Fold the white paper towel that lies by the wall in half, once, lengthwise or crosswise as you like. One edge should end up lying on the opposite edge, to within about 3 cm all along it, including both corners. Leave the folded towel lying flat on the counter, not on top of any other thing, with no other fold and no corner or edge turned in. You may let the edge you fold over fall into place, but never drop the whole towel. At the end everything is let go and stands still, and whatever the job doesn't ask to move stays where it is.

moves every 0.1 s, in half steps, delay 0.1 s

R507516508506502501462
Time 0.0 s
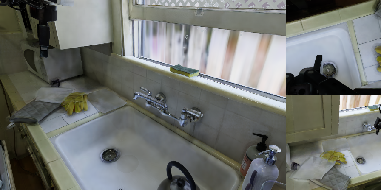C528 R412538399476597496454492589088e357460306

R514530517512502499462
R528560533524504502465
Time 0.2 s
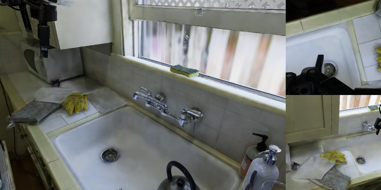C528 R413540401477597499455491589070e357460306

R537582545533506502475
R548606555542508502486
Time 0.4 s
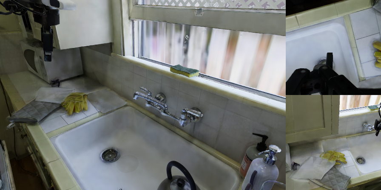C528 R415544403477597505456486589055e358459306

R554620561548508503495
R556626564551508502500
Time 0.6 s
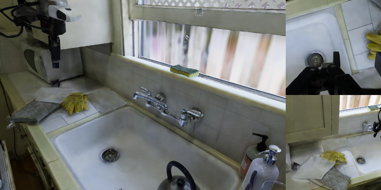C528 R420553408478596516458475587050e360459308

R556628564551508502500
R555628566549508501500
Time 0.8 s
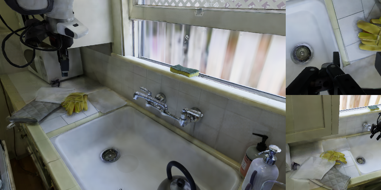C528 R424562413477593530460463584050e365457310

R557626567547508501500
R556620564543506500500
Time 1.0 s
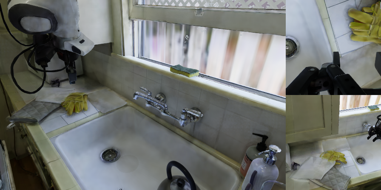C528 R427571418477587543463451579050e372455315

R559614559539506498500
R562610558536506497500
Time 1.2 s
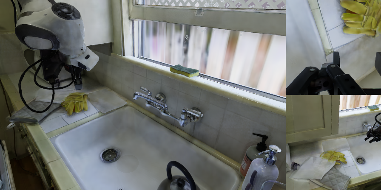C528 R430579422477581553465442574050e381454322

R566606563536506497500
R575614572539508496500
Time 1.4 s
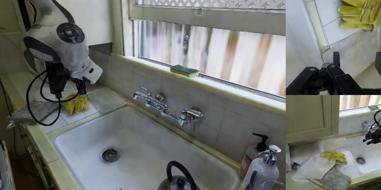C528 R434589426479574564468433567050e390455333

R577622580542508498500
R584630584545508497500
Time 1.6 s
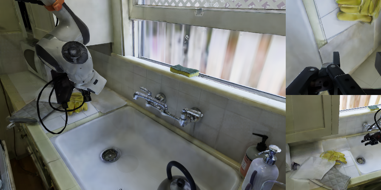C528 R436594430479568570470427562050e395458341

R591638585547508498500
R595640585547508498500
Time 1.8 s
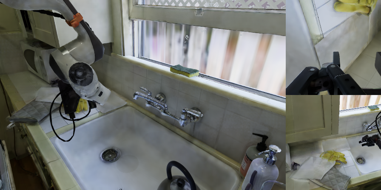C528 R440602436480559578471420553050e404463352

R596642583547510501500
R590634582544508503500
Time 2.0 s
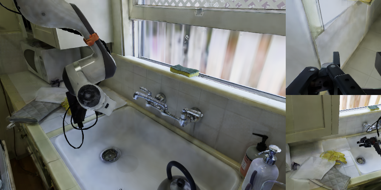C528 R447614442482547587474413542050e415475365

R583624581541508504500
R572604577535504507500
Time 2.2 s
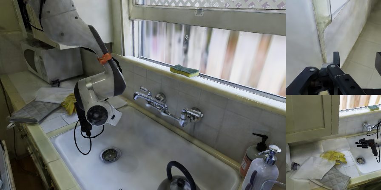C528 R451621446483540590476410535050e422483370

R564584575531504510500
R554560565527502510500
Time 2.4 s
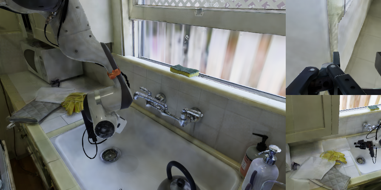C528 R456629451482531593480406527050e429495376

R547544557522502510500
R538528543516502509500
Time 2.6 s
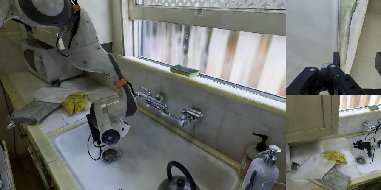C528 R458632454481527594481405524050e432501377

R531516535512502507500
R523504524511502506500
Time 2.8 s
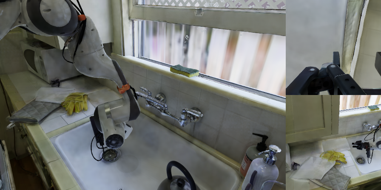C528 R459634456481525595482404521050e434505378

R517498516507502504500
R512494511505504503500
